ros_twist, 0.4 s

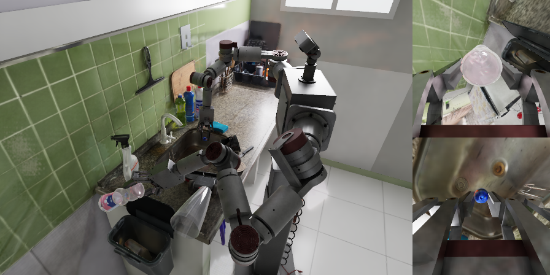R 405 -185 173, 5 4 -100, 96 28 5, 26. L 562 462 374, 82 0 -58, -57 -20 -80, 58. Camera 218 1063 1040, 12 -82 -56, -99 -14 0

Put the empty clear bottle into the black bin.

right_twist: {linear: {x: 0.018, y: 0.007, z: -0.193}, angular: {x: 0.00, y: 0.00, z: 0.00}}
right_gripper: {position: 0.000}
left_twist: {linear: {x: -0.080, y: 0.045, z: -0.011}, angular: {x: 0.36, y: 0.80, z: -0.77}}
left_gripper: {position: 0.017}
